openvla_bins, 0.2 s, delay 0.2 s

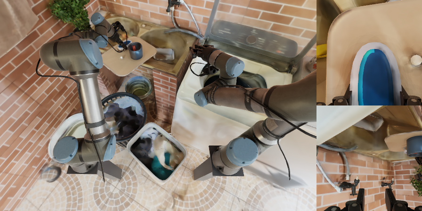R 199 -322 919, -43 -52 74, -88 41 -23, 32. L -261 -455 1258, 36 19 91, 61 69 -39, 60. Camera 1699, -2 -49 -87

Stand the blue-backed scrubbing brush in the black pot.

128 128 128 128 128 128 93 127 123 116 128 128 129 57
